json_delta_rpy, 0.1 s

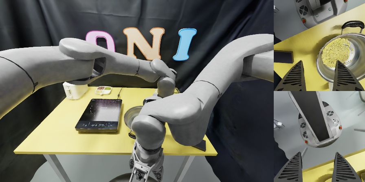R 96 -33 148, 12 -5 -99, 40 92 0, 107. L 374 -152 145, 25 -11 -96, 40 92 0, 107. Base. Camera -119 27 654, 86 -4 -51, -3 -100 4

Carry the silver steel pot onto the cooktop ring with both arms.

{"right": {"grip": 0.90}, "left": {"grip": 0.90}, "base": {"forward": 5.1, "left": 0.8, "turn_left": 0.0}}
